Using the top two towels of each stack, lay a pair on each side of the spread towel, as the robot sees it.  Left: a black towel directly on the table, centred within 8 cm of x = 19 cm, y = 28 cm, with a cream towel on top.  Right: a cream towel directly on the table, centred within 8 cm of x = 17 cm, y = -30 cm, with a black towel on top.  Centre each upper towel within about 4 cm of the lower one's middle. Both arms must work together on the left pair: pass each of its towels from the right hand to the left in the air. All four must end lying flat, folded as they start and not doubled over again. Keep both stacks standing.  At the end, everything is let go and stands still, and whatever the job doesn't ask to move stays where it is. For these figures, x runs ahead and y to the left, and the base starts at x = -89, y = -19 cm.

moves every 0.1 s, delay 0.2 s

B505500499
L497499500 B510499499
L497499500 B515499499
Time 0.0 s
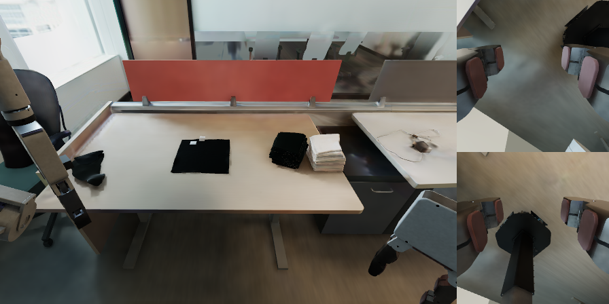C537 R612652312496600495565499424101e667599291 L393625349500600494573496432102e366583322 E500537

B518499499
B519498499
B519498500
B519498500
B519498499
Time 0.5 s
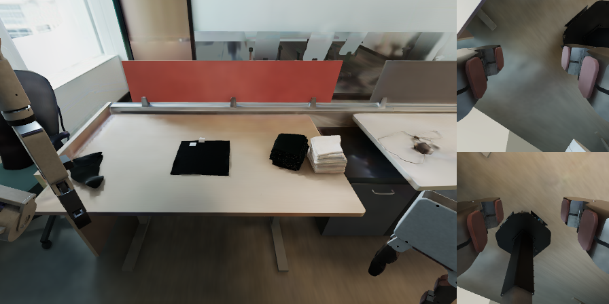C538 R611655310496600495566499425101e667602290 L392628345500600493574496433102e366586317 E500537

B520498499
B520497499
B520497500
B520497500
B519498499
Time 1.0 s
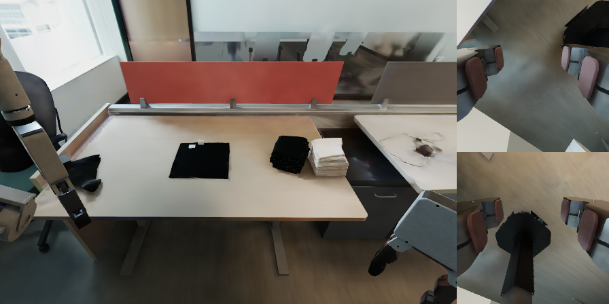C537 R609657309496600495565499424101e664604288 L390630347500600493573496432102e363588319 E500537

B519498499
B519498499
B519497499
B519497499
B519497499
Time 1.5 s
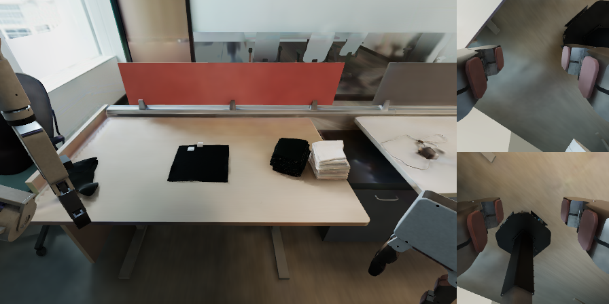C537 R612655310496600495565499424101e667602288 L393628348500600493573496432102e366586321 E500537

B519498499
B519498499
B520498500
B520498499
B520497499
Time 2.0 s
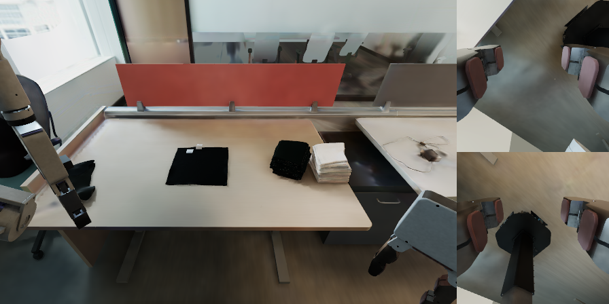C537 R608658313496600495565499424101e663605291 L389631351500600493573496432102e362589323 E500537

B519497499
B519497500
B519498499
B519498499
B519498499
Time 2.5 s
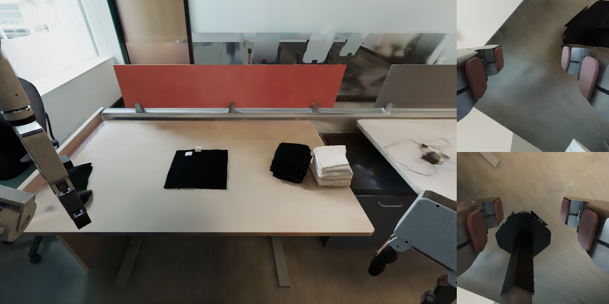C538 R610657309496600495564499424101e665604287 L391630348500600493573496432102e365588321 E500537

B519497499
B519497500
B520497499
B520498499
B520498499
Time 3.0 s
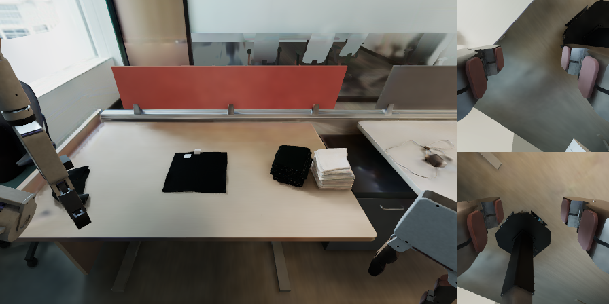C537 R612655311496600495566499425101e668602290 L393629346500600493574496433102e367586318 E500537

B519498499
B519498499
B519497500
B519497500
B519497499
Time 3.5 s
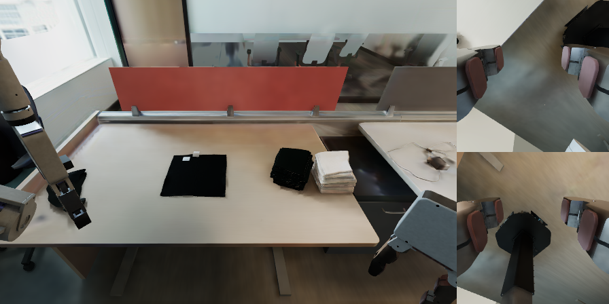C537 R609654307496600495564499423101e664601285 L390627347500600493573496431102e363585320 E500537

B519497499
B520498499
B520498499
B515498500
B510498500
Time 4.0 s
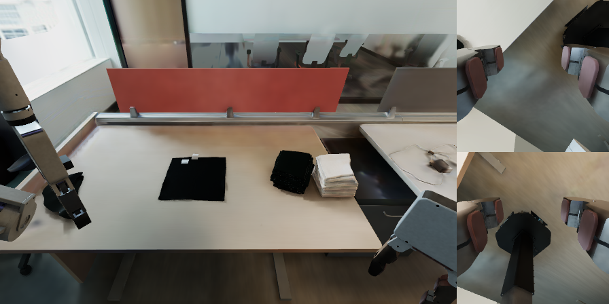C538 R609654311496600495565499424101e664601290 L390627348500600493573496432102e363585320 E500537

B505499500
hold
hold
hold
R498501506501501500500
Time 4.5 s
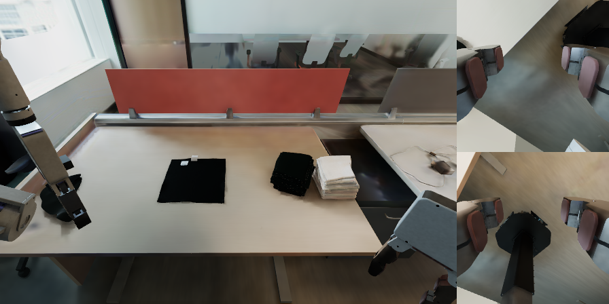C537 R611653310496600495565499424101e666600288 L392626348500600493573496432102e366584321 E500537

R496501511501502500500
R492501524503505501500
R488502535504507501500e485506512
R484503547505509501500e479507518
R478504557507511502500
R477504560507511502500
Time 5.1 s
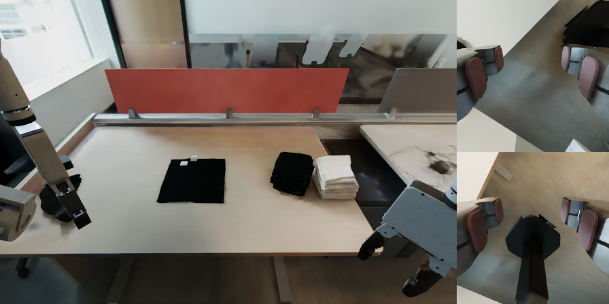C537 R608654320495600500559503419101e663601291 L392626348500600493573496432102e365584321 E500537

R479503560507511501500
R479503560507512501500
R478504560507512501500e471505518
R478504560507511501500e468506518
R475504560507511502500
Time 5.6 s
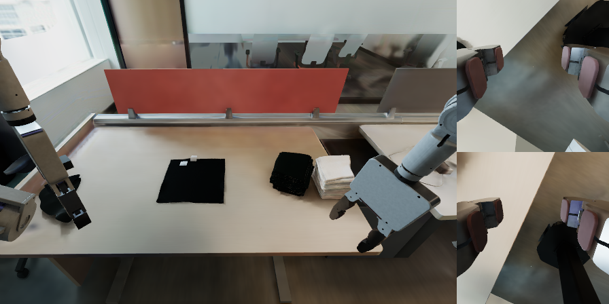C537 R597656355495599516538517409101e652600301 L392626348500600493573496432102e365584321 E500537

R477504560507512502500
R478504559507511501500
R478503560507511501500
R478503560507512501500e463501514
R478504559507511501500e462500514
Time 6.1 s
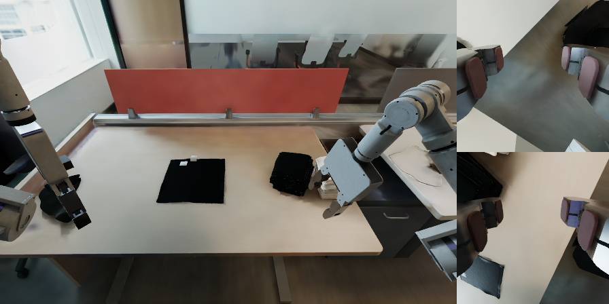C537 R586658388497595530516530406101e637600310 L392626348500600493573496432102e365584321 E500537

R474504558507511502500
R481503550506510502500
R484503540505507501500
R489502526503505500500
R492501516501503500500
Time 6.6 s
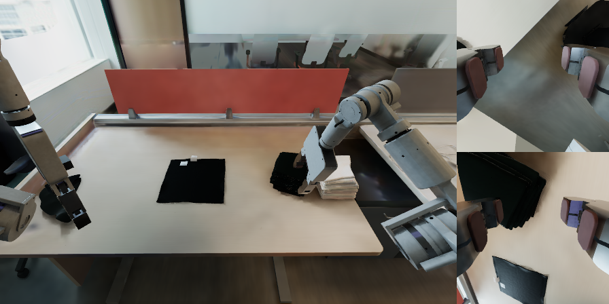C537 R576659418502591542496542409101e621597317 L392626348500600493573496432102e365584321 E500537

R497501507e500492503
Re505496501
R502500501
hold
hold
